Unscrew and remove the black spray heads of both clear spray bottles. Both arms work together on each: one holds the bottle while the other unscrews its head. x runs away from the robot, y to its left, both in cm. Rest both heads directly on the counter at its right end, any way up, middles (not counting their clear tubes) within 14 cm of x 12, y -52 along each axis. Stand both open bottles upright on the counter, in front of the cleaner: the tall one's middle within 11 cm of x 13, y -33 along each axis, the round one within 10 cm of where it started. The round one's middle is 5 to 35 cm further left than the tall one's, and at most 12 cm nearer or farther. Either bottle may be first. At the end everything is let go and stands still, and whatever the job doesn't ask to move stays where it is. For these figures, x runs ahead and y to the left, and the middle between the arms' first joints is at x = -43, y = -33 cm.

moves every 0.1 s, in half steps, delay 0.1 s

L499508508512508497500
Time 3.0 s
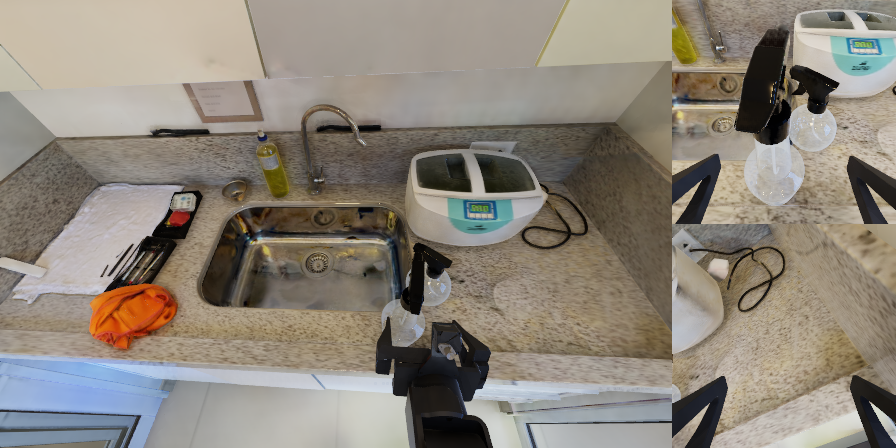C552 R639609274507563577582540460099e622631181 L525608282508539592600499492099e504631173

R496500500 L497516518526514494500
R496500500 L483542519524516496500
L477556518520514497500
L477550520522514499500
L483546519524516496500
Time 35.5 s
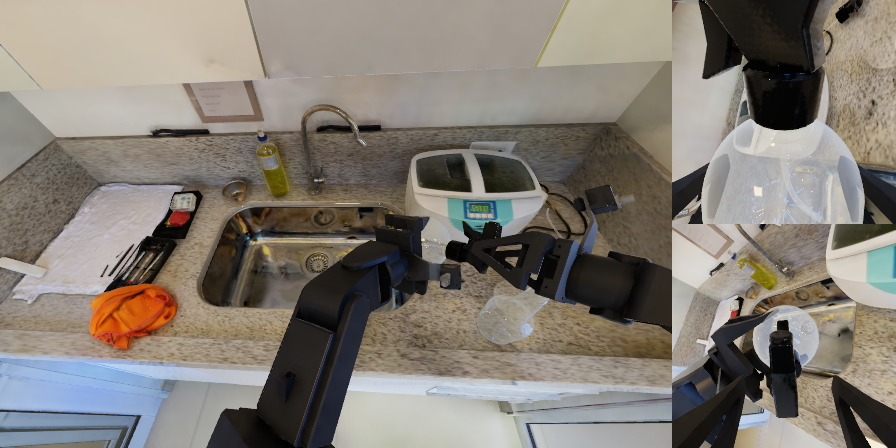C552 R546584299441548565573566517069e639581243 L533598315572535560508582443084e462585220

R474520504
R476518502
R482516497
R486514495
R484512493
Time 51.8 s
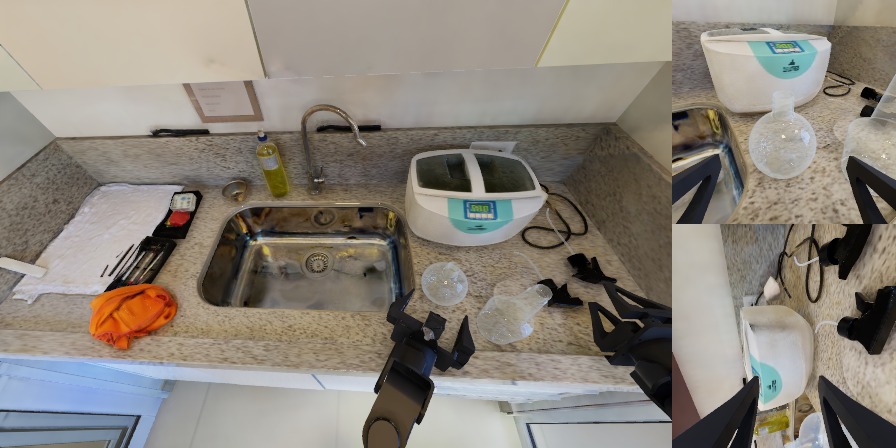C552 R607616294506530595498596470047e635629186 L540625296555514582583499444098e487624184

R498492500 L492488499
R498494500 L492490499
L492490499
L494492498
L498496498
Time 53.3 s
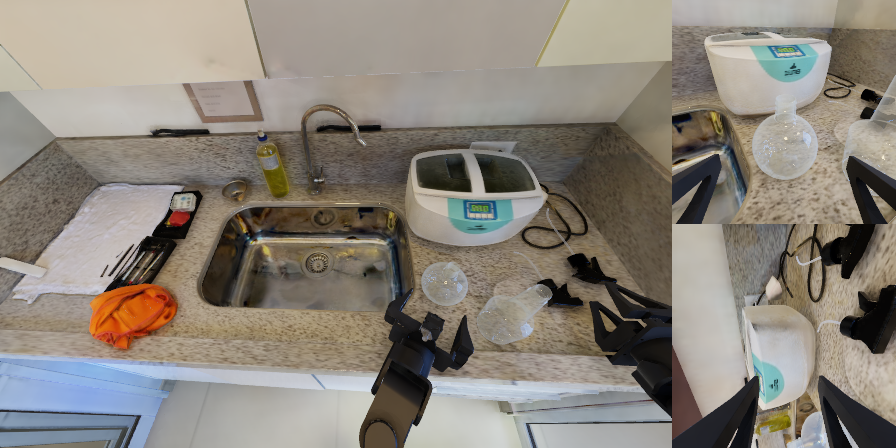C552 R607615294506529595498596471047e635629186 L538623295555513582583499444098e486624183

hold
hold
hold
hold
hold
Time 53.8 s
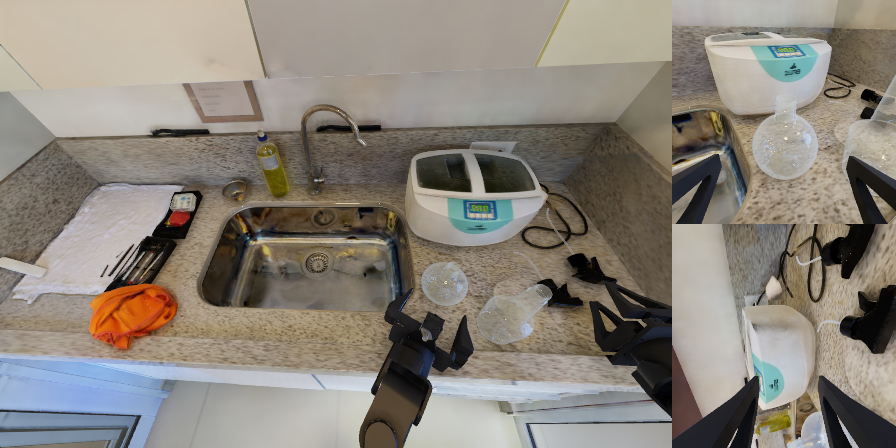C552 R607615294506529595498596471047e635629186 L538623295555513582583499444098e486624183

done
